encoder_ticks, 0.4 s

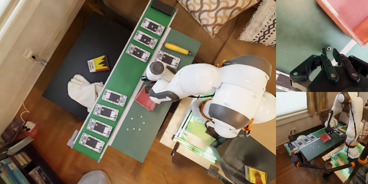R joints 14 14 -11 -156 10 169 45, 400 6 314, 1 0 -100, 79 61 1, 27. Camera 374 217 1407, 5 -8 -100, -85 -52 0
2212,2202,1926,279,2166,3972,2564,27

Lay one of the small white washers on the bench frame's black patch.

2219,2203,1923,282,2163,3961,2572,27
